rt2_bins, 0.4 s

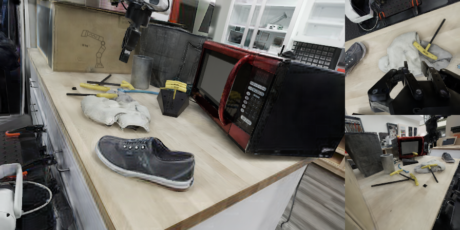R 443 -13 191, -27 -3 -96, 29 95 -12, 38. Camera 136 -659 303, 61 70 -37, 79 -59 18

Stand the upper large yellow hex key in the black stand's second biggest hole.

0 136 140 100 134 152 83 145
